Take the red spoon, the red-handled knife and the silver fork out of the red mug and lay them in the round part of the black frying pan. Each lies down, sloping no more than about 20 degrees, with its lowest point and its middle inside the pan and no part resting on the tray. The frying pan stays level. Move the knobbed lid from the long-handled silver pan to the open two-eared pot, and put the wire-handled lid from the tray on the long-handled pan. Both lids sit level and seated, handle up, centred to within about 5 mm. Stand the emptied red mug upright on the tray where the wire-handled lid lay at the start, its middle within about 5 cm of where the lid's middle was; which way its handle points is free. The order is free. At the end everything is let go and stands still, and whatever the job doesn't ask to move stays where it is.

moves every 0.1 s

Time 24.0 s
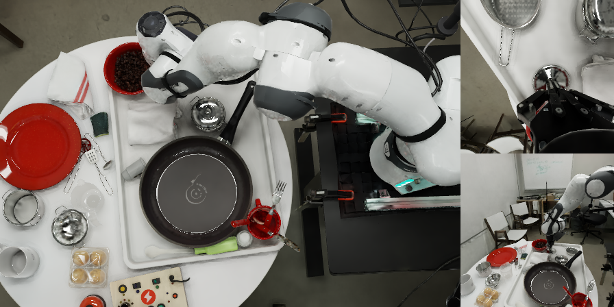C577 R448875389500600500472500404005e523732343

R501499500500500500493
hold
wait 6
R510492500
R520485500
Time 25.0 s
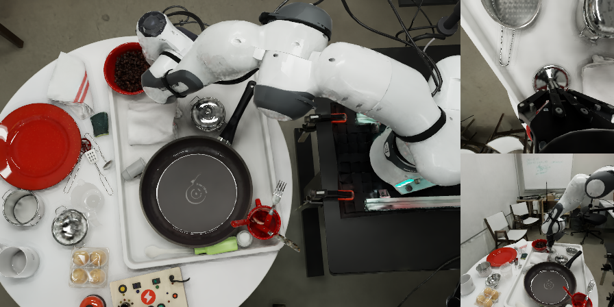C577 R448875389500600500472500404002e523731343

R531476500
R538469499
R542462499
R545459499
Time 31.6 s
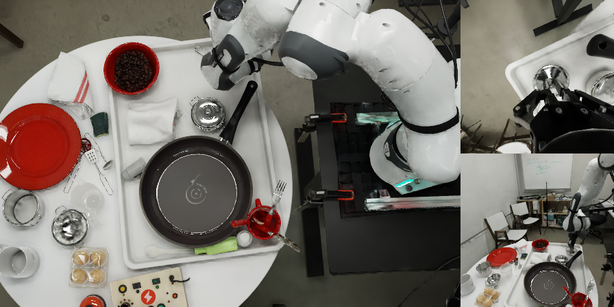C577 R493868395500600500472500404027e536708353

R501499500500500500505
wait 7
R501487499500499501500
R501475499500497501500
R503456490500493502500
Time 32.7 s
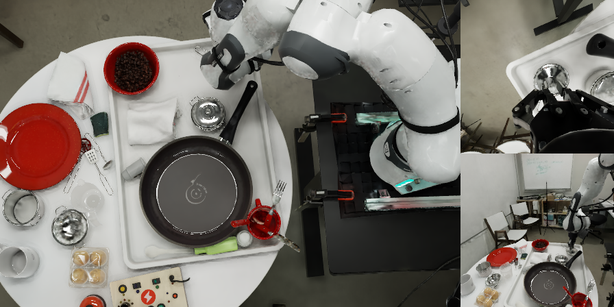C577 R492866396499600500473500404030e537706352

R506441480499491503500
R510443466499490503500
R512451453499490503500
R513462447499490502500
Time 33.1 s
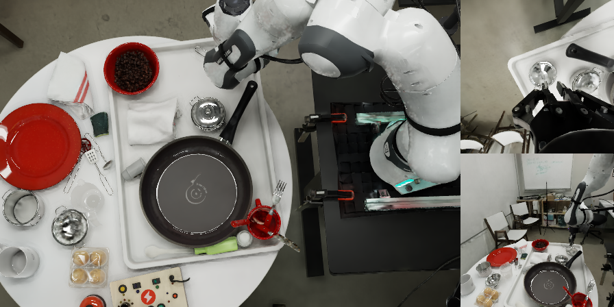C577 R492854391495600500480499402030e543696349

R513472445500491502500
R512478445500491502500
R512481447500491502500
R511482448500492502505
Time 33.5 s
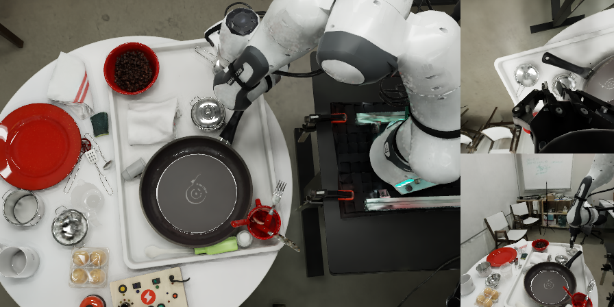C577 R494847374493600498490497401031e548688343

R510482449501492502505
R509481450501493503500
R509481449501493503500
R509481449500493503500
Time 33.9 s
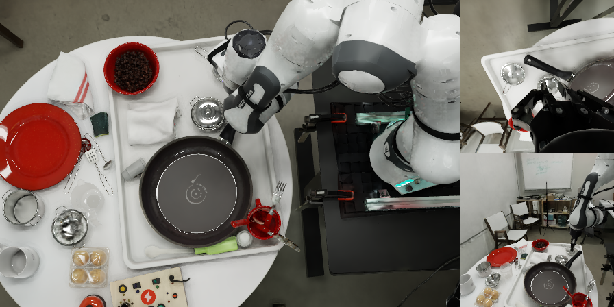C577 R496844359491600498498497400035e551684338

R509481450500493503500
R508481450500494503500
R508481450500494503500
R507481450501494503500
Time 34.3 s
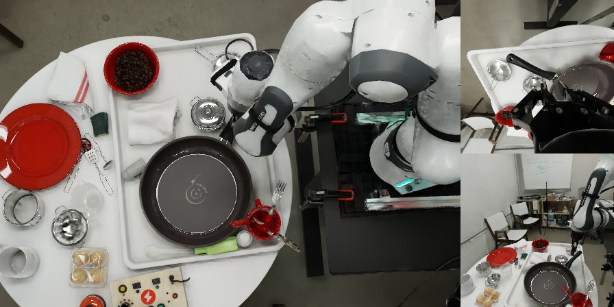C577 R498841345489599496507497400035e554680334

R507481450501494503504
R507481449500495503500
R507481449500495503500
R507481450500495503500
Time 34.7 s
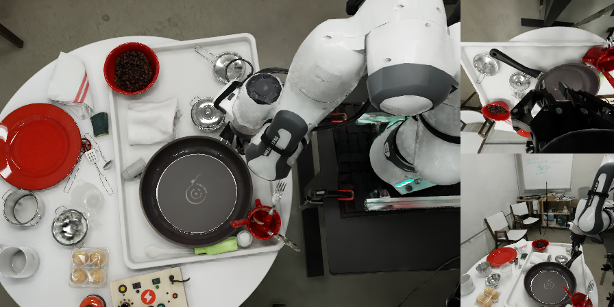C577 R499837330486599495515497401039e557677328

R507482451500495504500
R506482450500496504500
R506483450500496503500
R506483450500496503500
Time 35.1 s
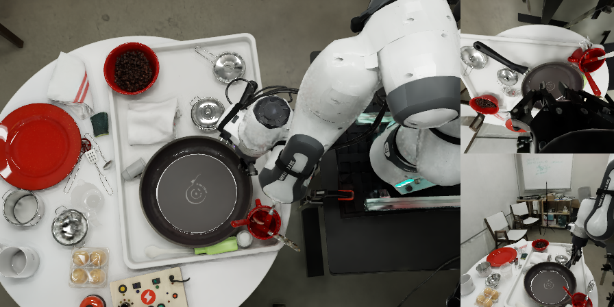C577 R501834316484599494522498402039e560675323

R506483449500495503500
R506485448500495504505
R506487449500495504505
R507489449500495504500
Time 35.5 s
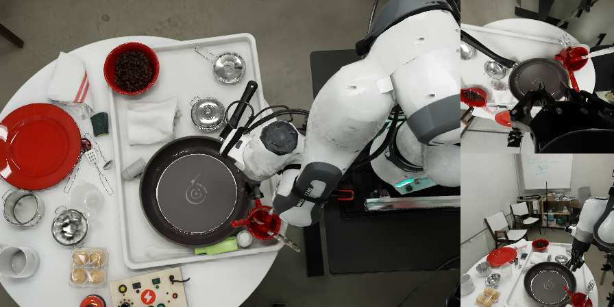C577 R502831304482598493528498404044e563673317

R505492464500498502500
R504494467500498502500
R503496471500498502500
R502497472
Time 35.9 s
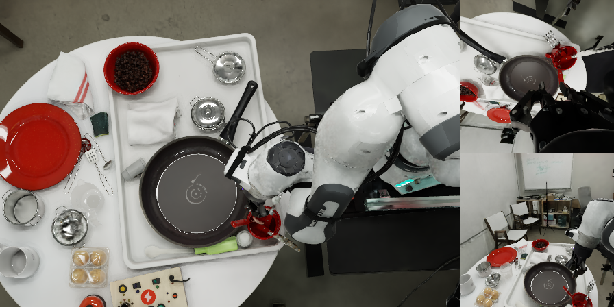C577 R504830292480598492534500406044e564673311

R502498473499499502500
R501498476
R499499482
R499500484499501501500
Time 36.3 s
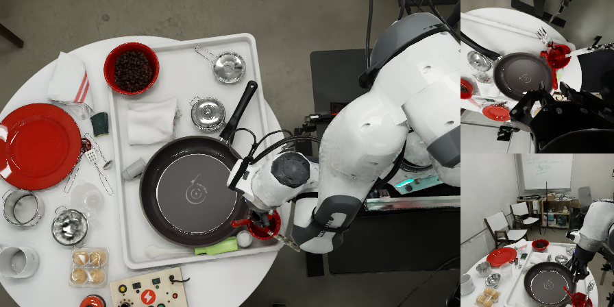C577 R505829287479597492536500407044e565673309

R499501485
R498502485499500501500
R498503484
R498503484
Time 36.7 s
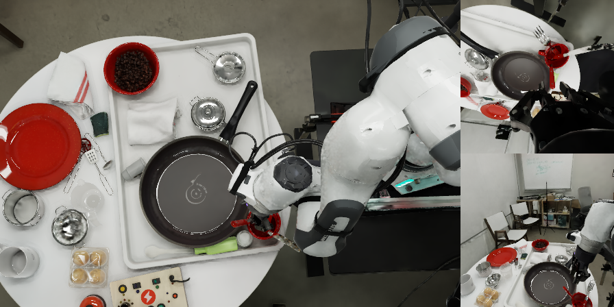C577 R505829284478597491538500407044e565673308

R498504483
R497503486
R496503489
R495503492
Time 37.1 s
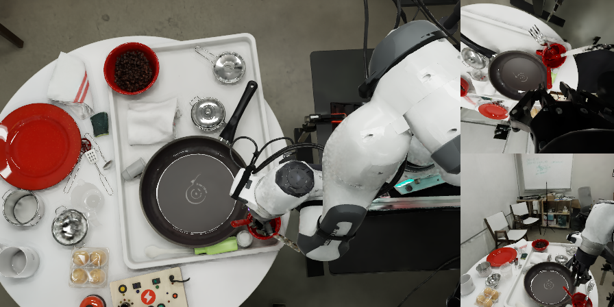C577 R506830282478597491539500408044e565673307

R495502493
R495502493
R495502493
R496502493
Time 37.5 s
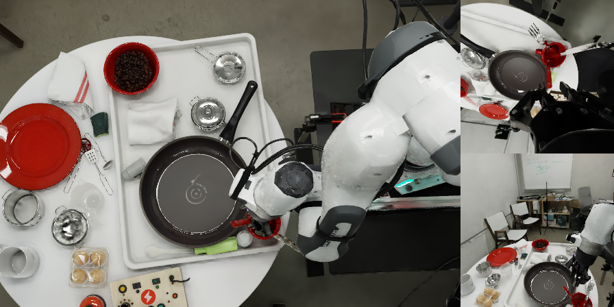C577 R505830281478597491537500407044e565674306

R497502495
R499502498
hold
hold
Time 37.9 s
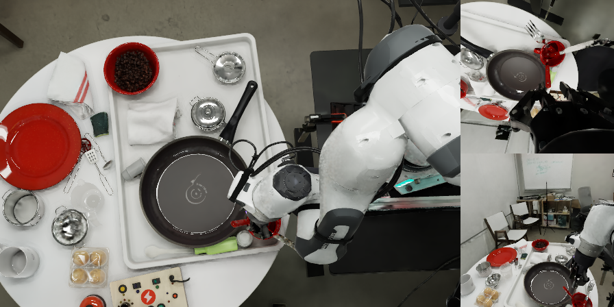C577 R504830280478597491536499407044e563674305

hold
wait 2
R498509500
R496519499
R494529498
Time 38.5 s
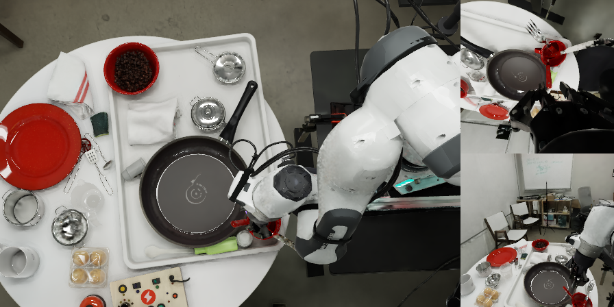C577 R504831281477597491536500407044e562675305

R492535496500500500500
R492535495
R493532493499501499500
R494526493
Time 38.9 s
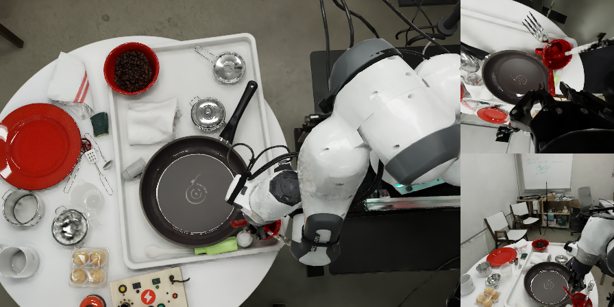C577 R503841281477597492535501406044e551682304

R494521494
R495514495
R495511496
R496510496
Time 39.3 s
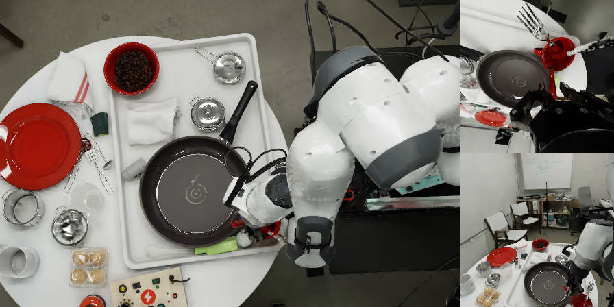C577 R501845280478597492535501406044e547687303

R496510496
R497508496
R498508497
R497509497
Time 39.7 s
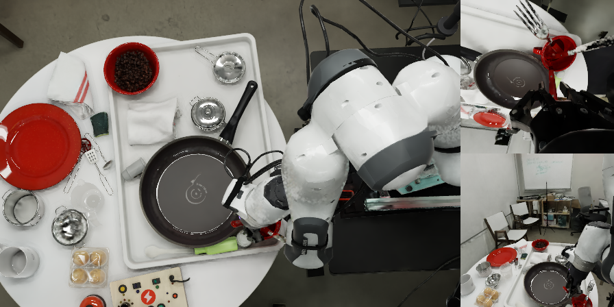C577 R501847279478597492535501406044e545688303

R498507498
R498505498
R499503498
R499501498
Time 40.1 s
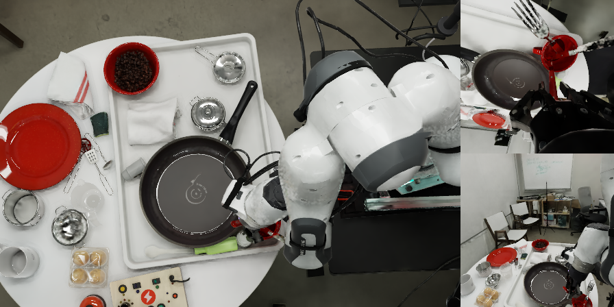C577 R501848279478597492535500406044e543690303

hold
hold
R499501499499500500460
R500501499499501500460
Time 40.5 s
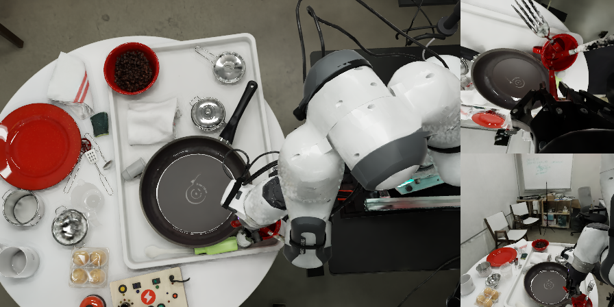C577 R500848279478597492535500406035e543690303

R501501499500501500460
R501500499500500500470
R501500498500500500480
R500500499500500500484
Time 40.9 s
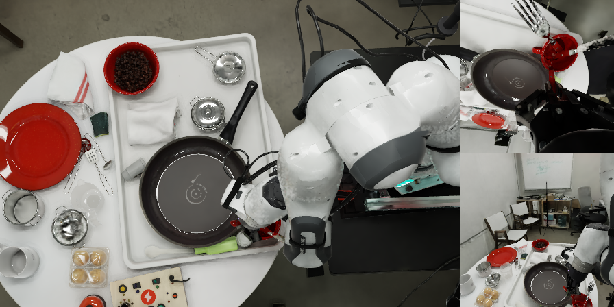C577 R500849279478597491534500406016e543690304

R500500499500500500484
R500500499500500500484
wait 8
R498489499
R495478499
R493466498
R492455498
R495445499
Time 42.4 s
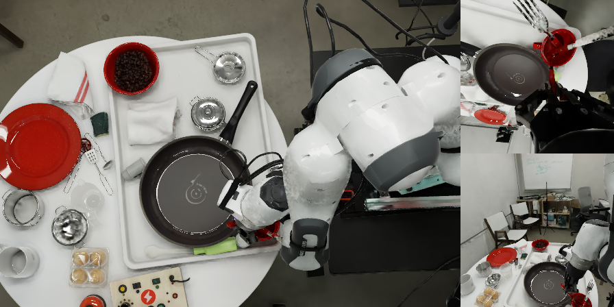C577 R498845278476597492534500406016e546687303

R498439499
R499434502501498497490
R500431504501498496490
R493455507503497489490e553473500
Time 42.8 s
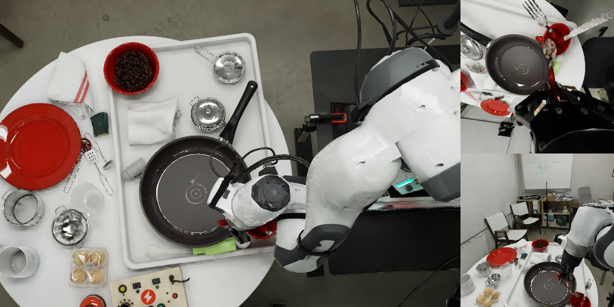C577 R492830278476597494534502406016e562677298

R487479509505497483490e522490495
R487494510505498483490
R477510513507498483490
R471522515509497482490
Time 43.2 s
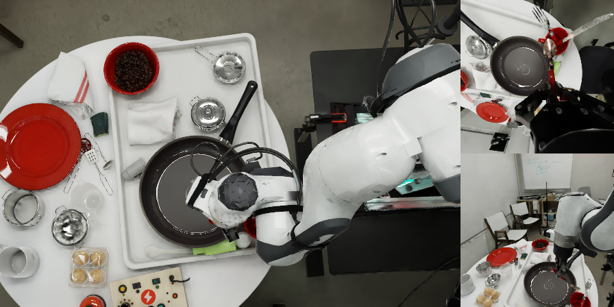C577 R488825279491600497537500407016e567675296

R472526513509496483490
R467531514510496482490
R465535515511495481490
R470530514509495483490
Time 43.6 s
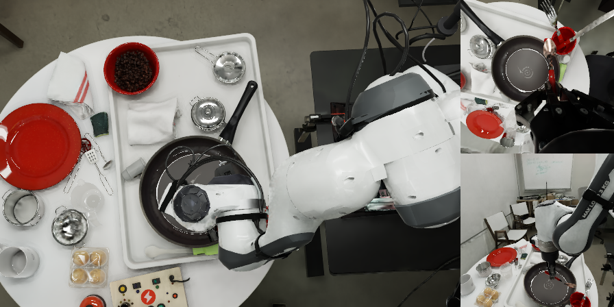C577 R480832281507600505540502408016e557684289

R470534514509494482490
R473537513510494480490
R478532511508494482490
R480536509508494481490
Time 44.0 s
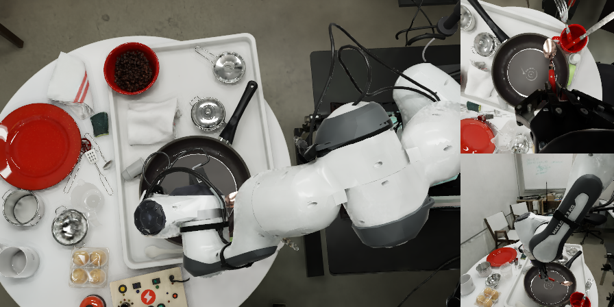C577 R473842284522597514543503410016e546697283

R483541508508494480490
R487535507507495482490
R487539507508495482490
R489540508508494482490
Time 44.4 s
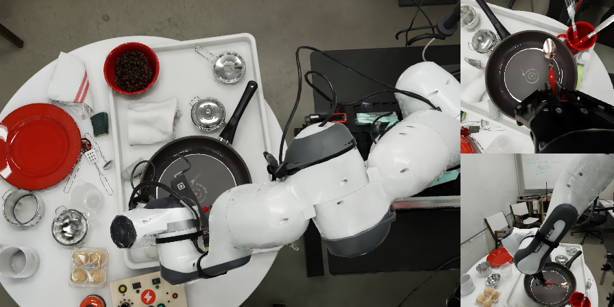C577 R471853285536591521547502412016e537714280

R490536507508495483490
R491534506507495484490
R491529506506496486490
R492523506506497487490
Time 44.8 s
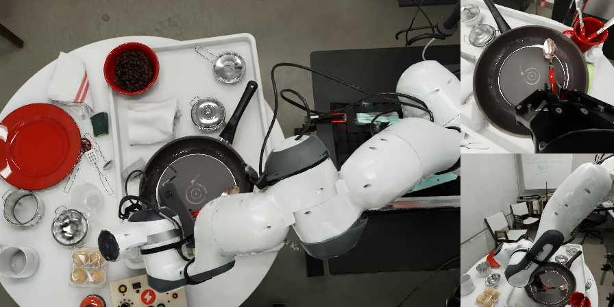C577 R470863285546584528551501414016e531729280

R492515506505498490490
R493511505503499493490
R495508505502500496490
R497505504502500497490
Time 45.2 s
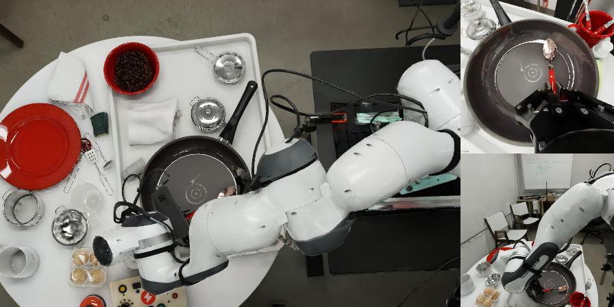C577 R468869286550581531553500415016e528741282

R499503504502501497490
R500499504502501497490
R501499505502501497490
R501500505501501497490
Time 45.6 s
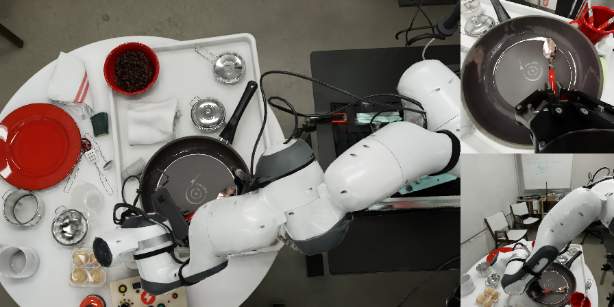C577 R468872285551580531553500415016e528744282

R501501505501501497490
R501501505
R501500505
R501499505
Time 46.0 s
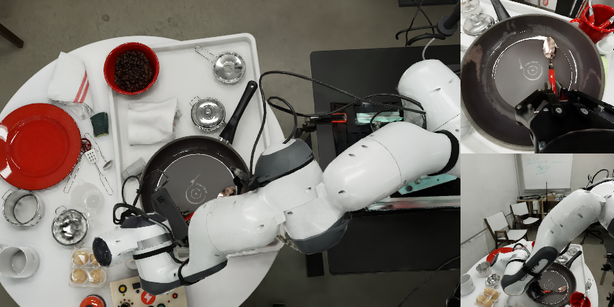C577 R468873285551580531553500415016e527746283

R501497505
R501497505
R501497505
R501496504
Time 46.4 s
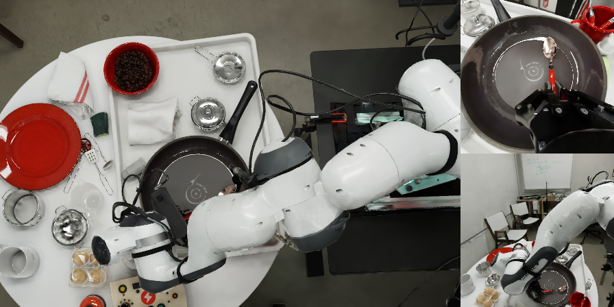C577 R468873287552579531552499415016e527747284

R501496502
R501497500
R501498498
R501498498
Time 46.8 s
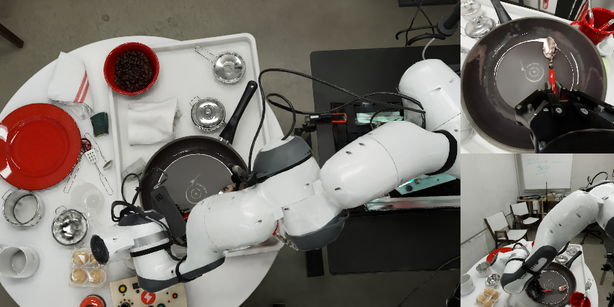C577 R468872287553579531552499415016e527747284

hold
hold
hold
R501499501501500500515
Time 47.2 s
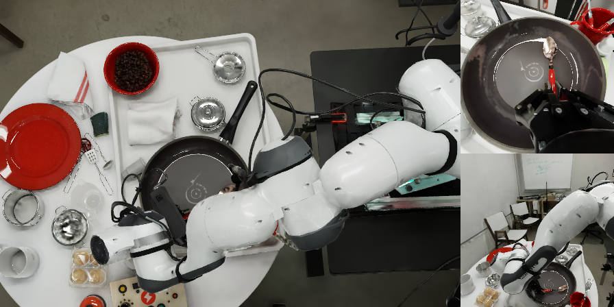C577 R468872287553579531552499415016e527747284

R501499501501500500515
R501499500500500500515
R500499500500499500506
hold
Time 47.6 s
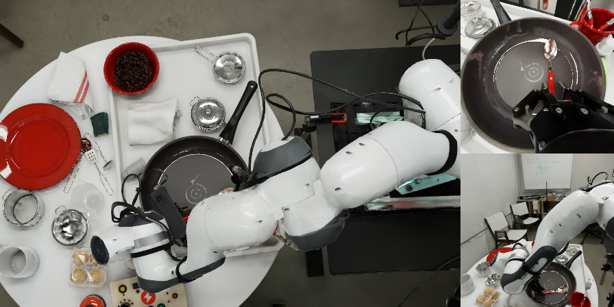C577 R468872286553579532552500415031e527747284

hold
hold
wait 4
R502486500500506501500
R503473500500511502500
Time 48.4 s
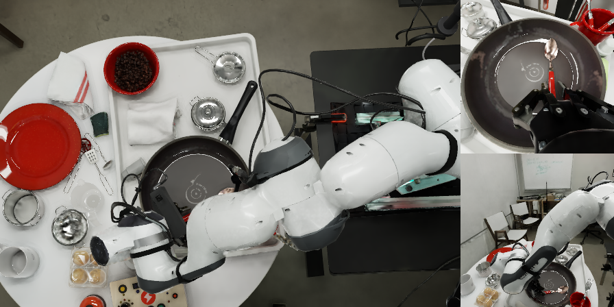C577 R467871287553579532551501414031e527745284

R509458498500519503500
R517447494499526504500
R530445490498530504500
R541447488498531504500
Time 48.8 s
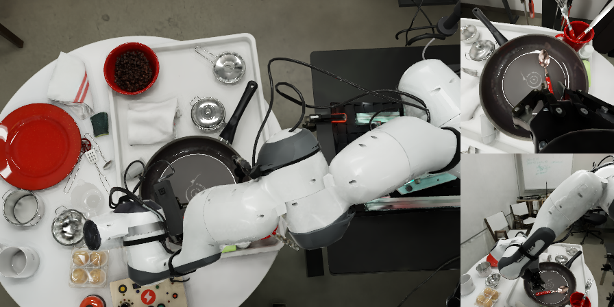C577 R468860287555580524536503407031e527735284

R552454485498531505506
R560462484498531506506
R561468484499530506506
R560471485499528506500
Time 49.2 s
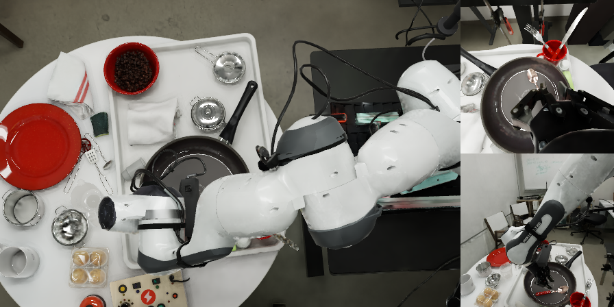C577 R483847283557582506506503400038e535713284

R550475488499524506500
R547476488499524506500
R545477488499524507500
R539480490500522506500
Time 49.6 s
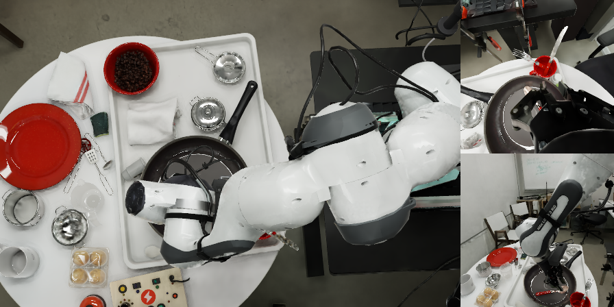C577 R497841280555583495485503401039e543699285

R540481489500523507505e534453519
R541483488500525507505e535455521
R536486489499522507500
R536489489499521506500
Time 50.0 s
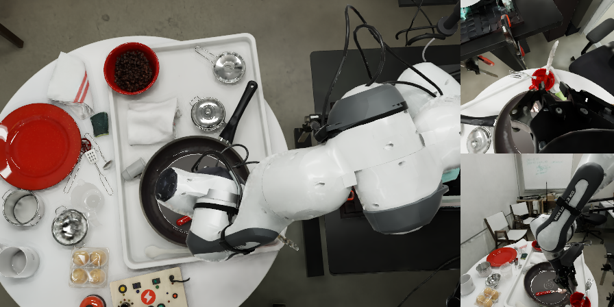C577 R508837278551585485467503406044e551688289

R531492489500520506500
R527494489500518506500
R522496490500516506500
R515496492500514505500
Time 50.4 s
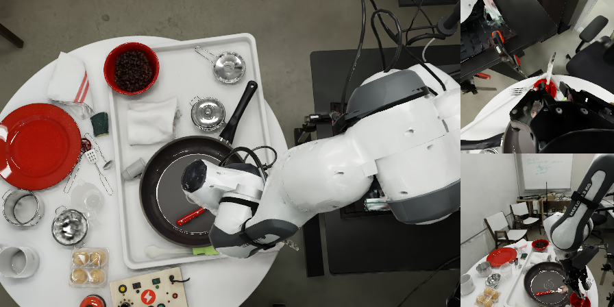C577 R517836276547586479455503410044e557683291

R510497493500512505500
R505497494500511505500
R503498494500510505500
R502498494500509505500
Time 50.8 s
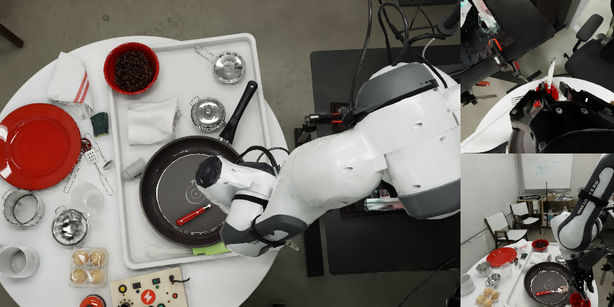C577 R522836275544586476449502414044e559680293

R502499494501509504500
R502499494501509504500
R500499495501508504500
R496498495500507504500
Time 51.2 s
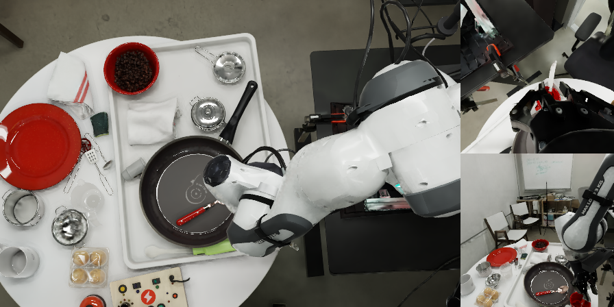C577 R525837274543587474445502416044e561679293

R494498496500505504500
R492498496500505504500
R491498497500505504500
R491498497500504504500
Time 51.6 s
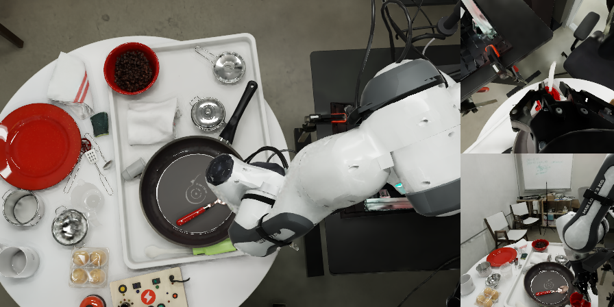C577 R525837274542587473444501417044e561679294

R493498497500504503500
R496498498500502502500
R498499499
hold
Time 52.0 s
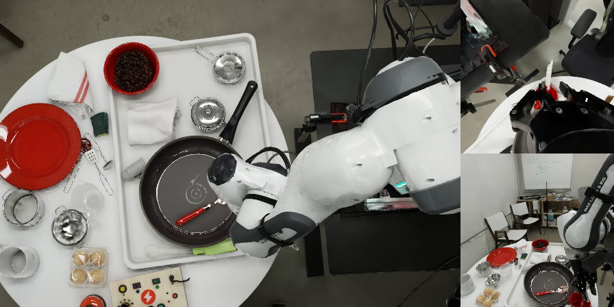C577 R524836273538588472442500419044e562678294

hold
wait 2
R504513498
R507523495
R508524495501498500500
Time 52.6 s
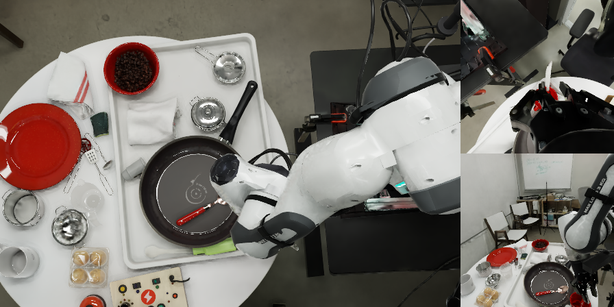C577 R525837272538588471440499420044e561679294

R508530496501496500500
R507531497501496500500
R505530497500496500500
R502526498500496500500
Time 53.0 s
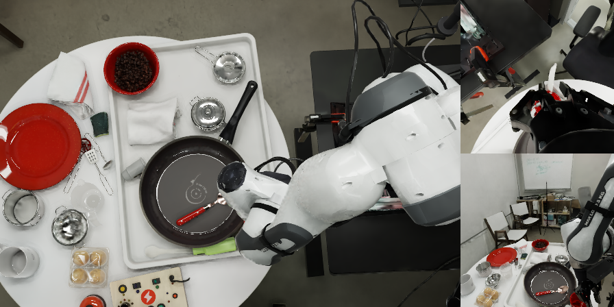C577 R529844271538588473441500419044e559682290

R499523498500496500500
R497520497499497500500
R496519497499497500500
R496518497499497500500
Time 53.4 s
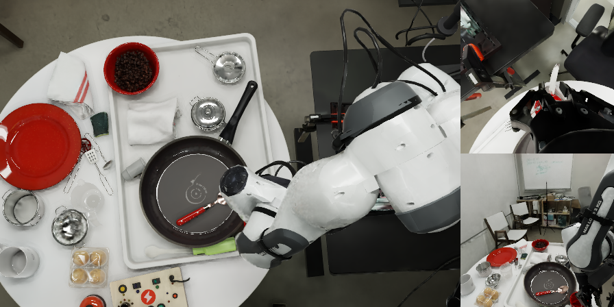C577 R530847270539588473442501419044e557684288

R497518497499497500500
R497518497499497501500
R497517497499497501500
R496514498500497500500
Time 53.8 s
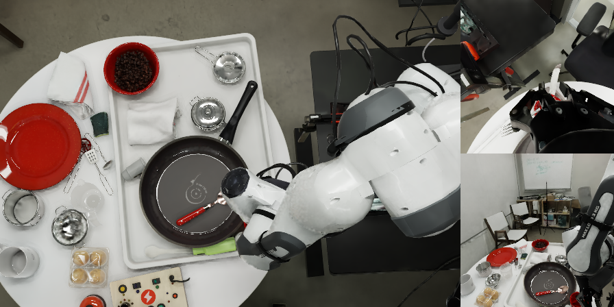C577 R530850269539588473442500419044e555686287

R495511499500497500500
R494509499
R495508500
R496508500
